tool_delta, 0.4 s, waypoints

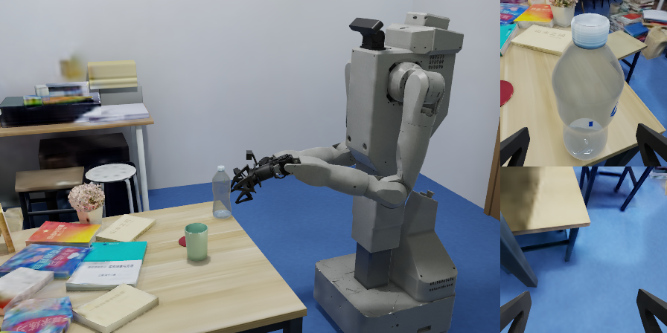R -73 928 2143, -74 64 -19, -38 -18 91, 89. L -53 737 1832, -93 36 -1, -1 0 100, 89. Base. Camera 882, 0 34 94, 100 0 0

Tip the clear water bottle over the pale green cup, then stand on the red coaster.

R500500500 L509514541498502499499
